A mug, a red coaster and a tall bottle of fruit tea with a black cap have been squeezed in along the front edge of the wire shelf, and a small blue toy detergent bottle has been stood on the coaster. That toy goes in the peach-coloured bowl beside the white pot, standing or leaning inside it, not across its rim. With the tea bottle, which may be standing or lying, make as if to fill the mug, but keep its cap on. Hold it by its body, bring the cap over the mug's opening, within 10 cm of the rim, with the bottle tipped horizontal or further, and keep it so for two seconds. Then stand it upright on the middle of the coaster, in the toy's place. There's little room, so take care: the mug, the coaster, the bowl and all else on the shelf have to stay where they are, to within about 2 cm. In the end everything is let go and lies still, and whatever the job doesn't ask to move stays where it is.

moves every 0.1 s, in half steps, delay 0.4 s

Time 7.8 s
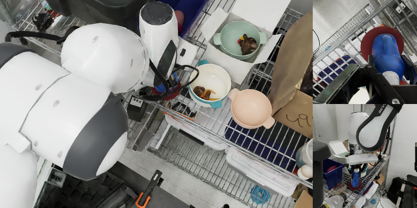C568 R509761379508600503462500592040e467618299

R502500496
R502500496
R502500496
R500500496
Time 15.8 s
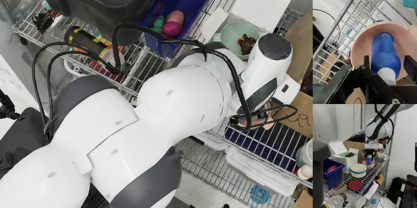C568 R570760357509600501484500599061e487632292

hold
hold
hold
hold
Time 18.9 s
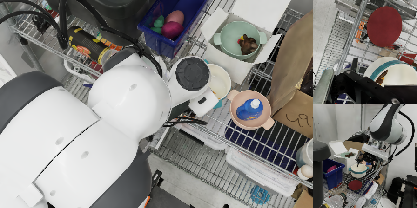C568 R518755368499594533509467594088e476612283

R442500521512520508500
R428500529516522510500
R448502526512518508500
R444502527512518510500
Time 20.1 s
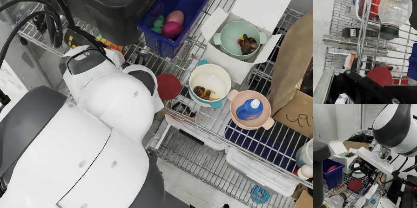C568 R485754376492588547527456586088e480614280

R446494545510520514500
R440492551512520516500
R452494546510518512500
R458500546508518512500
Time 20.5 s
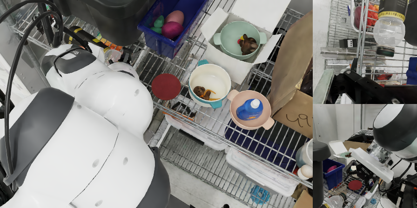C568 R474753380490585551534454582088e482617281

R468506544508518510500
R474506546506518510500
R478506548506516508500
R484506546506516508500
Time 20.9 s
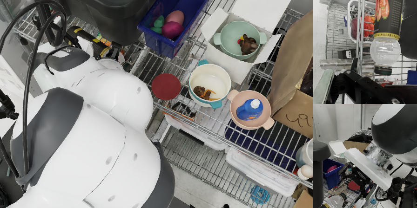C568 R465751385487583555539453579088e484620283

R490504544506516506500
R494504540506516506500
R496504538506514506500
R494504536506514506500
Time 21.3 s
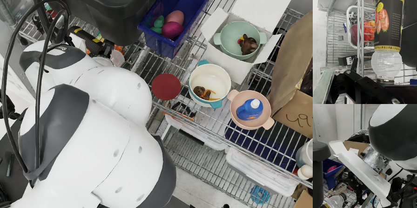C568 R459752388486581557543453578088e484623286

R494504536506514506500
R498502534504514506500e496518522
R502502530504514504500e494514520
R506500528504512504500
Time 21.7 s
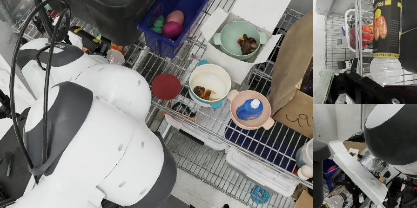C568 R457752390485580558544453576088e485625288

R510502524504510502500
R514502522504510502500
R514504522504510500500
R512504518502508500500
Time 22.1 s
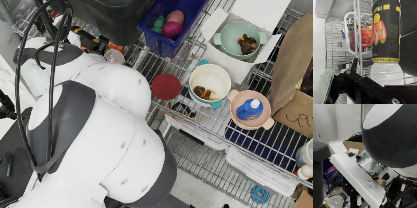C568 R455752392485580559547454575088e485626289

R504506514502506502500
R502504508
R502502504
hold
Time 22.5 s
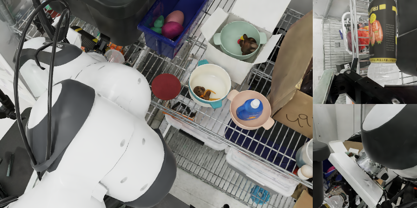C568 R456752393486579560548453574088e485627290

hold
hold
hold
hold
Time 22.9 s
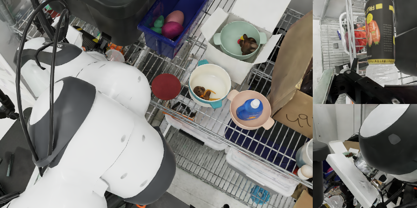C568 R456753395487578561550453572088e485628291

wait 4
R494518516498502500500
R490538534
R486556548496502498500
R485568556e473556572
R488556546
R492552542
R498546538
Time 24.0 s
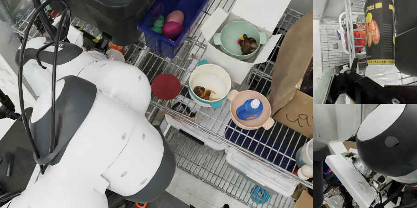C568 R456755397487579560550453572088e484630293

R500544536
R500536528
R498532524
R496530522
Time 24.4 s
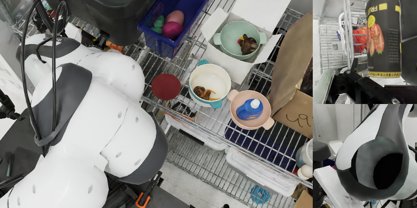C568 R454762402487579560550453573088e482636300

R498528520
R496528518
R496526516
R496526516
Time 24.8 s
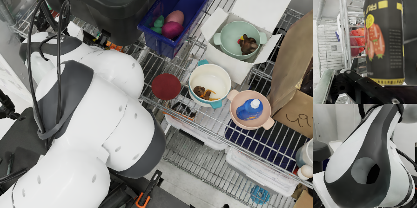C568 R454766406488579560551453572088e481640303

R496526516
R498522514e482512522
R498518512e482508520
R498514508
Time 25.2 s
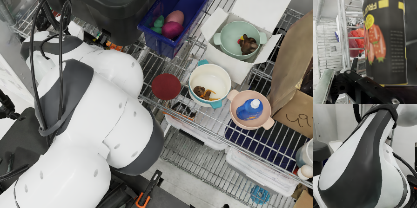C568 R454768408488579560551454572088e481642305

R496512506
R496508506
R496508504498502500460
R496508504498500500460
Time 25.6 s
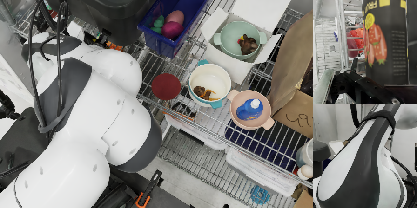C568 R454770409488579560551453572088e480644306

R496506502500500500460
R498504500500500500460
R500502498500500500460
R500502498500500500460
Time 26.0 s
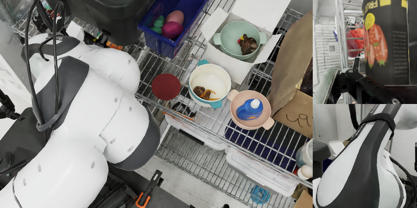C568 R453771409489579560551453572079e479644307

R500502498500500500460
hold
hold
hold
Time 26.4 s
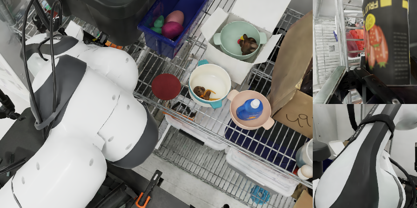C568 R453771410489579560551453572067e478644308

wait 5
R500472496
R502440494
R514428470496498502490
R525416444492498502490
R533414420488496504490
R527428424488496502490
R529432418486496502490
R529436414486496504490
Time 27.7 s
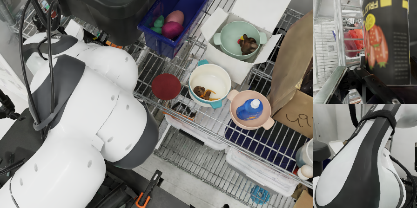C568 R454768409489579560551453572067e479641306

R533436408486496504490
R527442422488498502490
R533442422488496502490
R535440422488494502490
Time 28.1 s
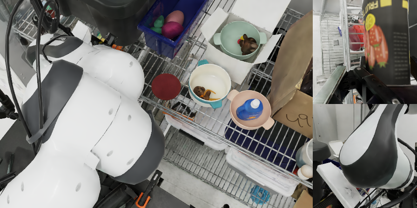C568 R460762401487582556550457575067e480631298

R541436420488494502490
R535442432490494500490
R541444430490492500490
R543444430492490500490
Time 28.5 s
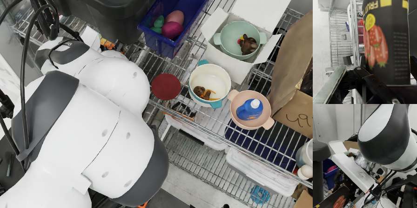C568 R466757391484584551550462578067e481622290

R551442428492488500490
R543448438492490498490
R547450440492490498490
R549448442492488498490
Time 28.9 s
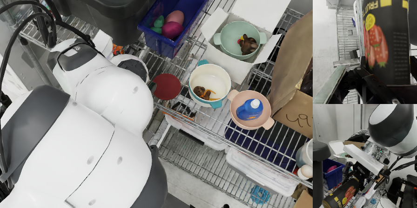C568 R474751381481586547551468580067e480614280

R555444443492488498490
R546450452494488498490
R554448457496490498490
R558448461496488500490
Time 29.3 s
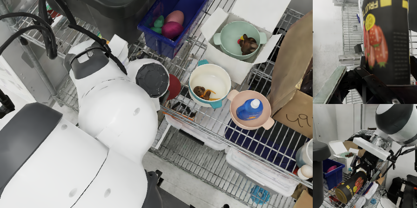C568 R482747374479587544551471581067e479609272

R566444461496488500490
R556450471498490500490
R560452473498490500490
R564452475498490500490
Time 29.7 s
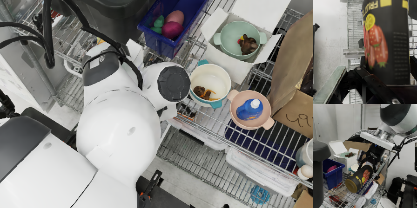C568 R492743366476589540549475583067e476605266

R574450473498490502490
R564456479498490500490
R568456481500490500490
R572458485500490502490
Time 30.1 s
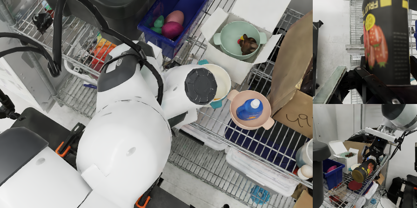C568 R501738362474589538549478584067e475603262

R580456485502490502490
R566460491504492502490
R570464497506492504490
R574468499506490504490
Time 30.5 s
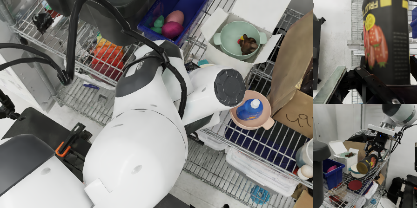C568 R512735358472589537548480585067e476603260

R584468501506490506490
R570472505508492506490
R572472509510492506490
R576474509510492506490e538534502
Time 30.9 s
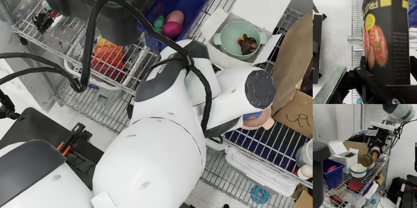C568 R523731354471589536548481586067e478604258

R586472509512492506490
R572474511510492504490
R574476513512492504490
R578480513512492504490
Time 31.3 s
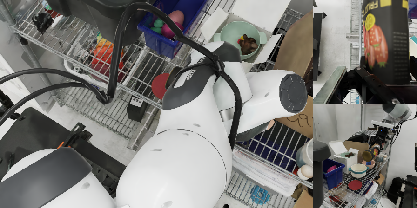C568 R534729352469588536548482586067e483608257

R588480511514492504490
R574482513514492504490
R576486509514492504490
R580490507516494504490
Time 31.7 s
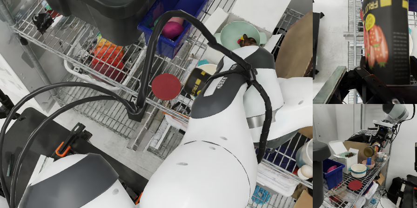C568 R546727350467586539549481585067e488614256

R590490503518494504490
R574488507516494502490
R574494499518494502490
R574498493518494502490
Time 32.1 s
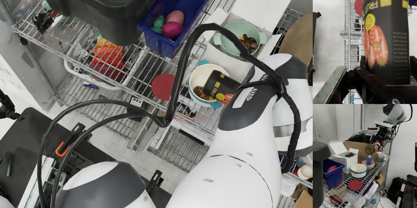C568 R557727348465584542550479584067e494621255

R578500487520494502490
R568496489518494502490
R560496489518494502490e526562508
R550494490516494500490
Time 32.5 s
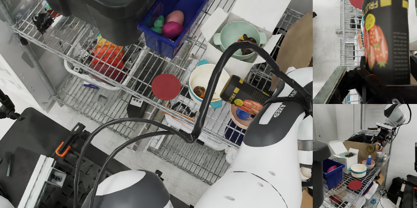C568 R568729345463581546551476582067e499629255

R542490492516494500490
R536486500516496500490
R530482506516496500490
R524478510516496500490
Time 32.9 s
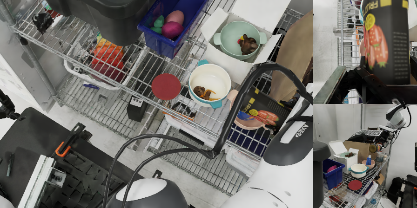C568 R579734339462578550552474581067e504639254

R520476512516494498490
R520476512516494498490
R518474510516496498490
R518476510514496500490
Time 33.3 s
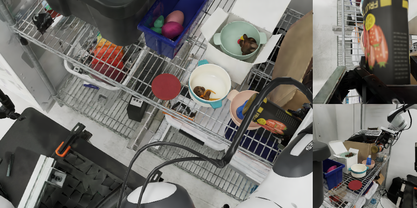C568 R583736336461577551553473580067e506644254

R514474512514496500490
R512470514514496498490
R508468518514494498490
R506466520512494498490
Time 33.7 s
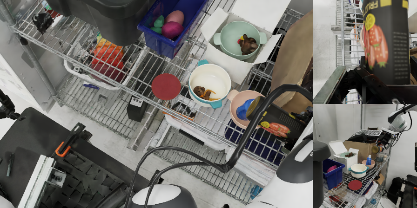C568 R585738334461576552553472580067e507647253

R504466520512494498490
R504468522512496498490
R504472518510496498490
R502480512508498498490
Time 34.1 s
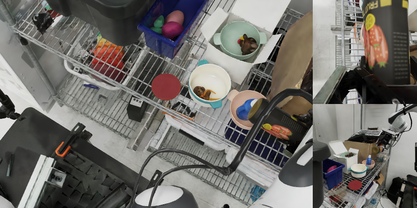C568 R586738334461575553553471580067e507649254

R500490506
hold
hold
R498500496
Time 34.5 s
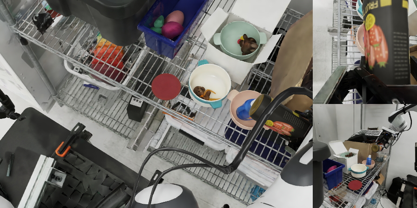C568 R586735336461573555552468579067e507649254

R498502496
R498502496
R498502496
hold
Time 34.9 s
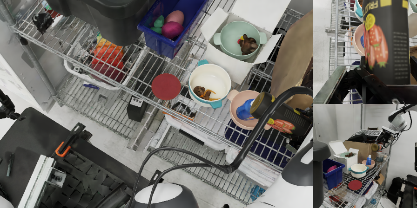C568 R586734336461572556551466579067e507649254

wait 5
R500496502
R500496502
R500496502
hold
hold
hold
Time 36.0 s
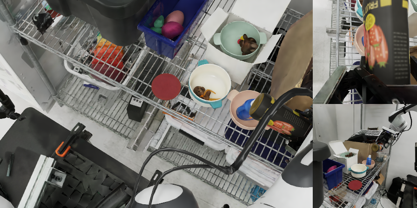C568 R586734336460572556551467579067e507649254

hold
hold
hold
hold
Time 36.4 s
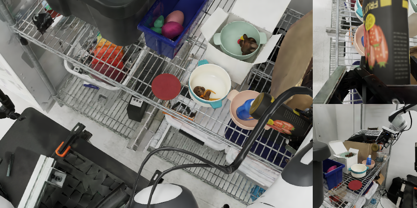C568 R586734336461573556551466579067e507648254

hold
hold
hold
hold
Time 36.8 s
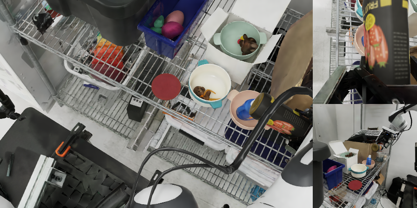C568 R586734336461573556551466579067e507648254

hold
hold
hold
hold
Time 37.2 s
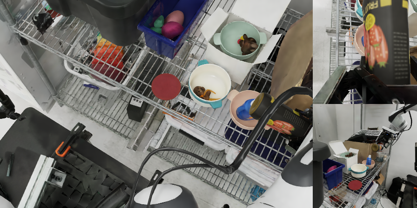C568 R586734336461573556551466579067e507648254

hold
hold
hold
hold
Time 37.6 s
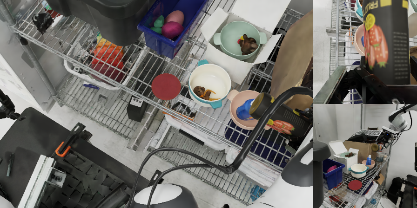C568 R586734336461573556551466579067e507648254

R482494508488496490490
R462488516476492480490
R438482523464488472490
R418476521456486466490
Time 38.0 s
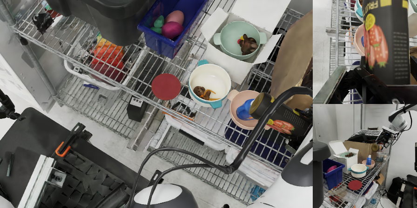C568 R586734336461573556551466579067e506647254

R404476517450488464490
R398480505448490464490
R422488487458494472490
R426490483462494472490
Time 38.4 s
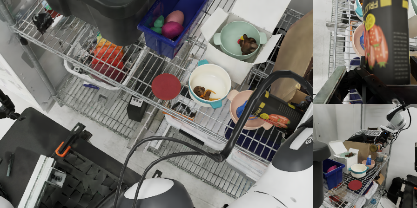C568 R583732341466579551546467582067e504640256

R430492485462496468490
R444496487468496472490
R436492499468496468490
R432488507468494464490
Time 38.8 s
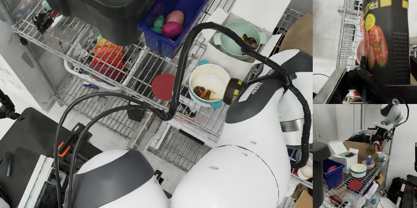C568 R569729348476591534536476590067e495623261

R444488505472496468490
R438484511474494466490
R436484515474494460490
R454486510478496466490e430458535
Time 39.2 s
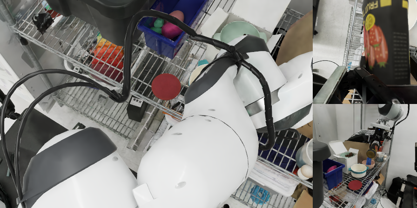C568 R558729349489597520529484594067e485613266

R446486517480494462490
R442484525480492458490
R460484518484494464490
R452486526486492462490
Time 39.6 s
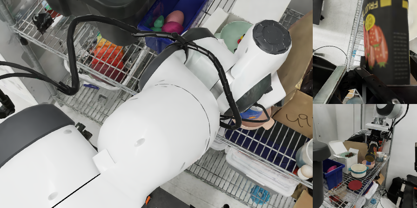C568 R549729353502600510524490597067e477607270

R452486530486492456490
R450490538486490450490
R440494547488488448490
R442494551493486446490
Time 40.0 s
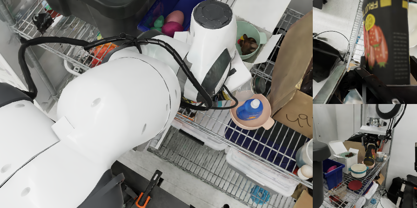C568 R539729356518598501519495598067e468603276

R446494551493486444490
R456496550495486444490
R462496552495486442490
R467502556499486442490
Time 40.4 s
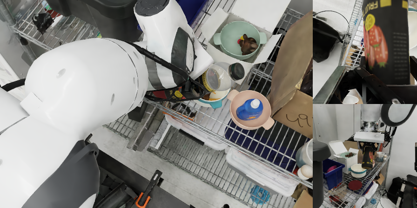C568 R530730361539592496512499599067e461601280

R469508560501486442490
R471520564503486442490
R475526568503484442490
R481538568504486448490
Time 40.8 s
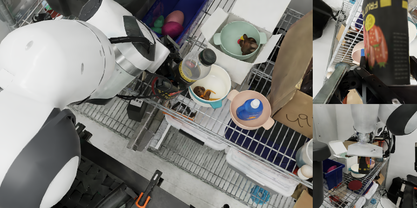C568 R520732367561579497505501600067e454601287

R489542568506486454490
R501532562506490466490
R511530556506492476490
R516526550506494484490
